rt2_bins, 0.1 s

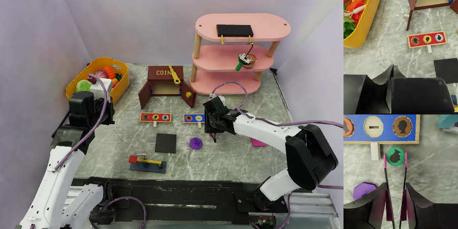R 301 -131 67, 56 3 -83, 5 -100 0, 30. L 271 276 232, 86 -13 -50, -15 -99 1, 0. Camera -144 44 846, 55 1 -83, 2 -100 1

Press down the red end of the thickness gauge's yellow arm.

0 135 134 128 128 128 129 173 128 128 128 128 128 128 255
